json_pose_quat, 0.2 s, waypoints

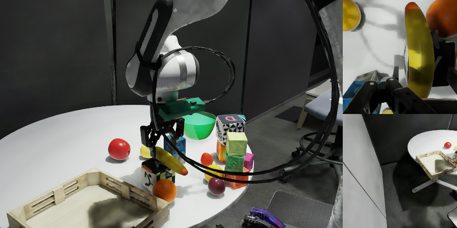R 520 -251 114, 0 1 -100, 42 91 0, 70. Camera 73 502 580, 45 -81 -36, -87 -49 0
{"arm": {"position": [0.520, -0.251, 0.114], "rotation": [0.003, -0.214, -0.977, -0.002], "gripper": 0.070}}

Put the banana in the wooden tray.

{"arm": {"position": [0.521, -0.253, 0.105], "rotation": [0.002, -0.214, -0.977, -0.002], "gripper": 0.071}}
